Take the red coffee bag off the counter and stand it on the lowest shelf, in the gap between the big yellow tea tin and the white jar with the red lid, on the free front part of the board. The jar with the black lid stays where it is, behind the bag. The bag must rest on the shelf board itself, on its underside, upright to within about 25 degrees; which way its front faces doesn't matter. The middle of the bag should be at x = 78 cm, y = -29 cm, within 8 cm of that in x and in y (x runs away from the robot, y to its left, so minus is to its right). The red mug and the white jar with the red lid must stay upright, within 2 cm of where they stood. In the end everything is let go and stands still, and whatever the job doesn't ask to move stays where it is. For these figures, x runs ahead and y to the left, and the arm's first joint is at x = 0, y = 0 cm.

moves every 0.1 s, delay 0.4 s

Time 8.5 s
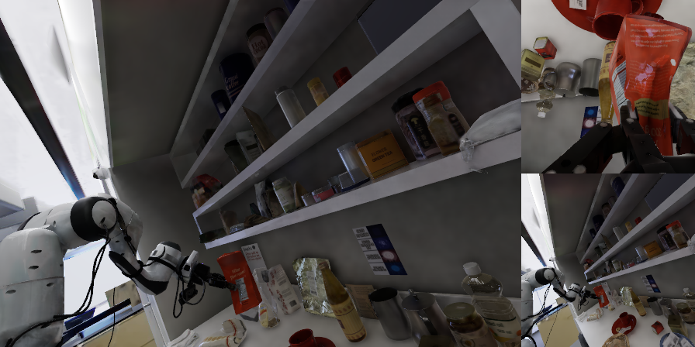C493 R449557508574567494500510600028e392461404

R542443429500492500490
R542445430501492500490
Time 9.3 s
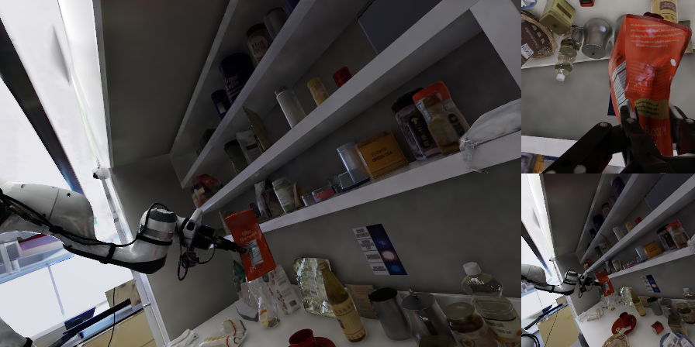C493 R478524465575566503485512598028e365452369

R552458440501491500490
R554459441501491500490
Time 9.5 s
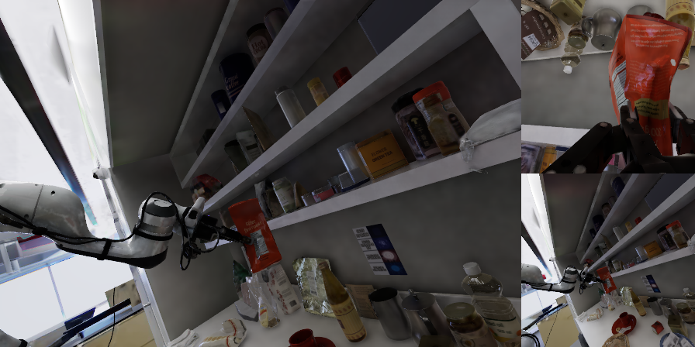C493 R485518455574567506482512598028e362453364

R557459444501491500490
R560458446501491500490
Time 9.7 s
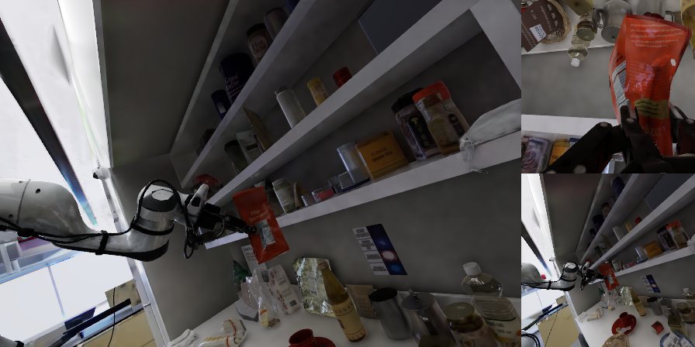C493 R493512444574567508478512597028e360454360

R563459448501491499490
R567461449501491499490
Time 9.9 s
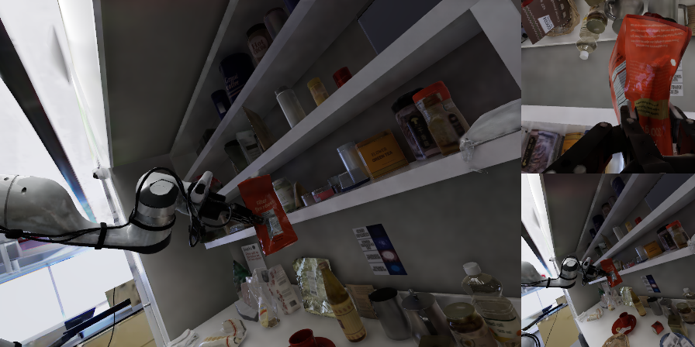C493 R500507433573567511475512596028e360454356

R572465451501491499490
R577467451500491499490
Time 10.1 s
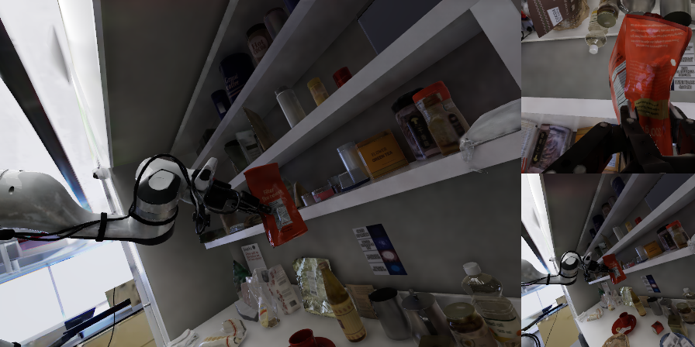C493 R507503422573567514472511595028e362455353

R575471458499492499490
R572474464498494498490
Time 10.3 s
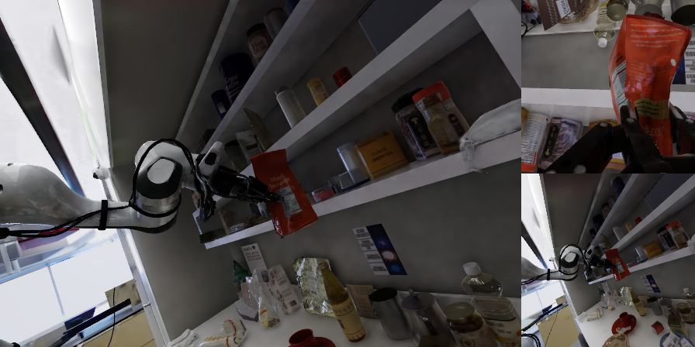C493 R515498412572567517468510594028e364455350

R560478477497496499490
R550481486497498499490
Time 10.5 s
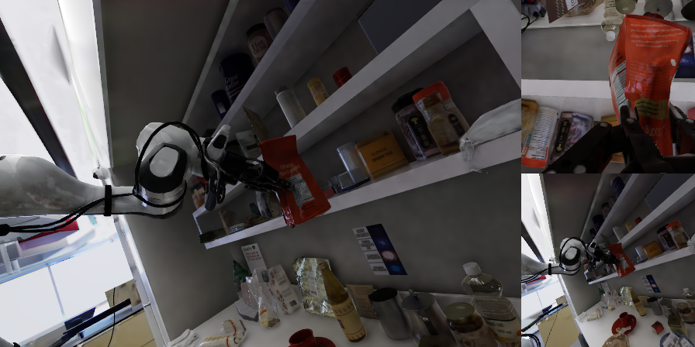C493 R523495403571567521465509593028e369455348

R535483496497498499490
R523485501
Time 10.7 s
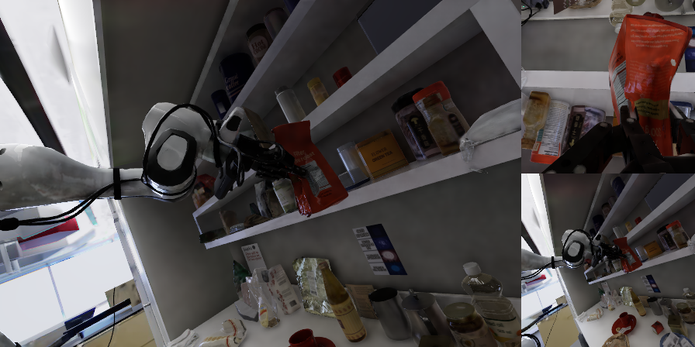C493 R533492395571567524461508592028e375455348

R514487504
R509488504
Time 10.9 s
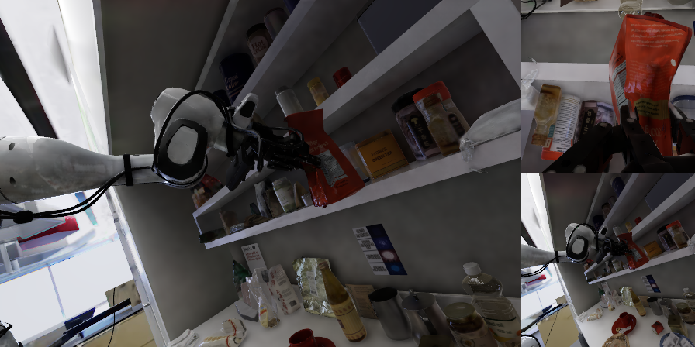C493 R540491389571566525460508591028e380454350

R507488503
R507488502
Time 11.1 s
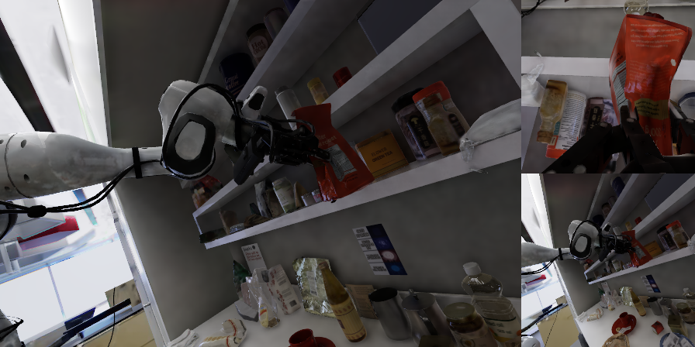C493 R544490388571566525460509591028e384454352

R506489502
R505492502
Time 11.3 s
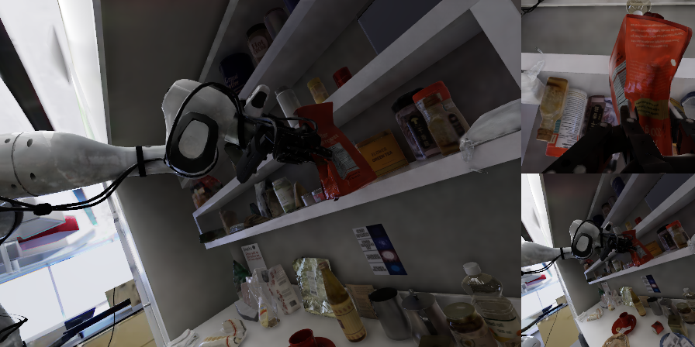C493 R545490388571566524460510591028e385454353

R503496501
hold
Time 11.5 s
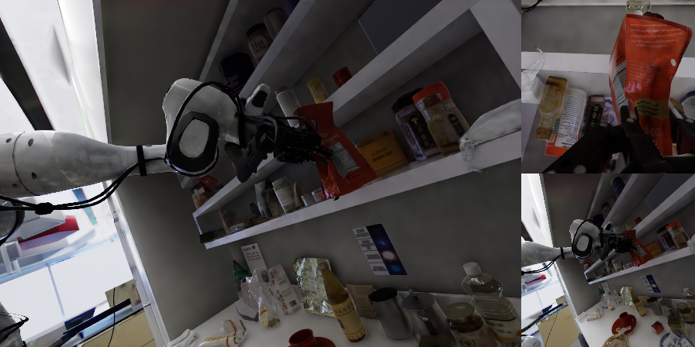C493 R546489388571566524459510591028e385454354

hold
R499502499
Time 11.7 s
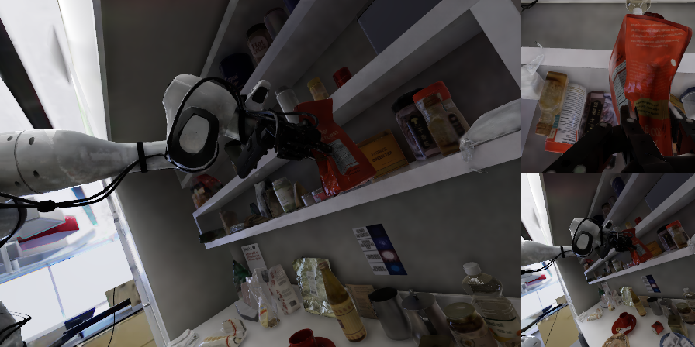C493 R546488389571566525459510590028e386454354

R499501499
hold
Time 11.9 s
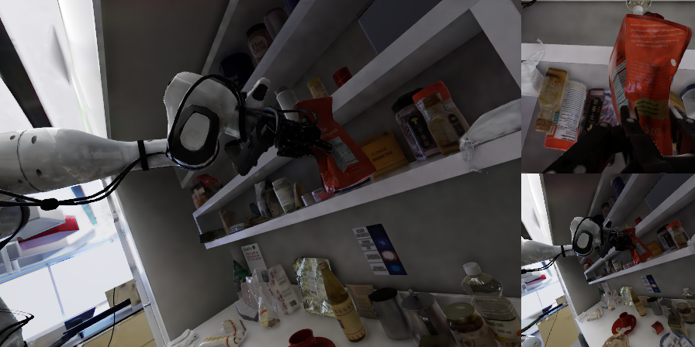C493 R547486389571566525458511590028e386454355

hold
hold
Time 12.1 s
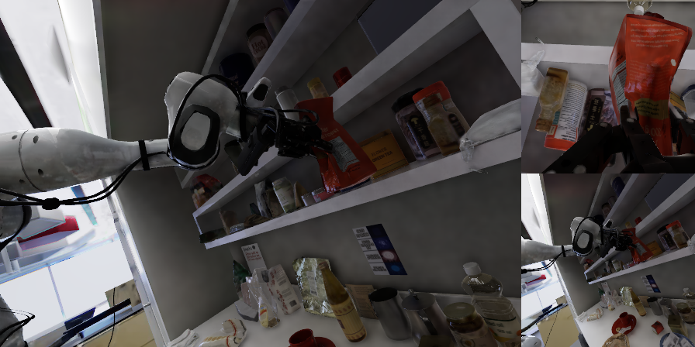C493 R548487389571566524459511590028e387454356

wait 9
R502502502
R505503503
R510503505
R514502507
R519501507
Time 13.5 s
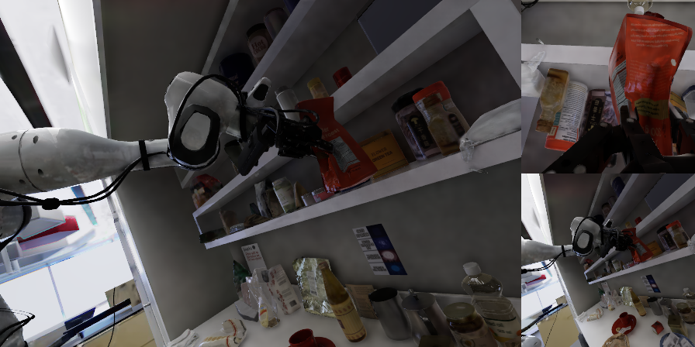C493 R548487389571567524459511590028e387454356

R522497507
R524495507497502499490
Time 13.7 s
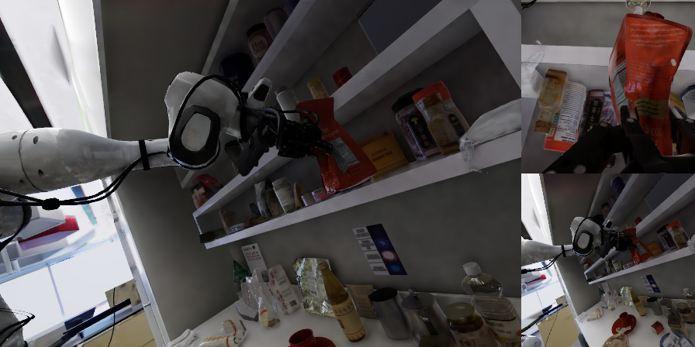C493 R548487389570566525458510590028e387454356

R525494507497503499490
R526494507496503499490
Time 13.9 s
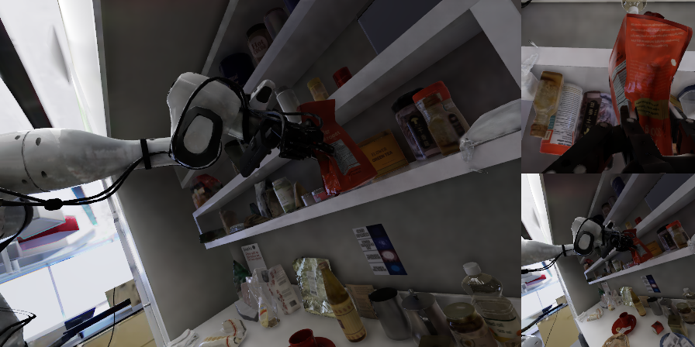C493 R548488390570567527457509590028e387454356

R526495507496502499490
R527495507496502499490
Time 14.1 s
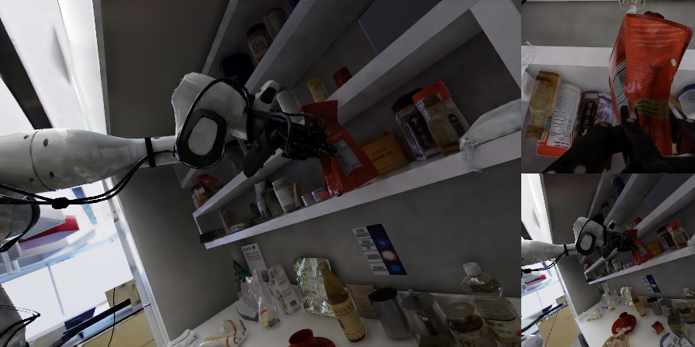C493 R550489391569567528457507590028e389454359

R528495508495502499490
R532495509495503499490
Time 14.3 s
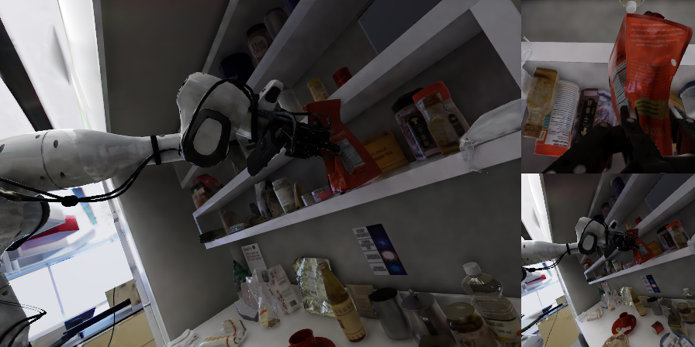C493 R552489392569566528457507590028e391454361

R535496509495503499490
R537498508495503500490
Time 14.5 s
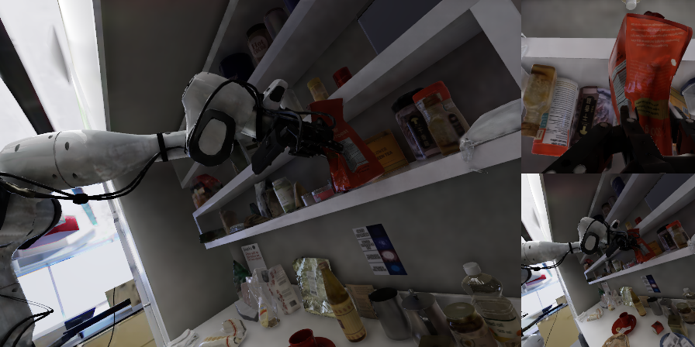C493 R555489394570566529457507590028e393454367

R539500509495503500490
R537502508495502500490
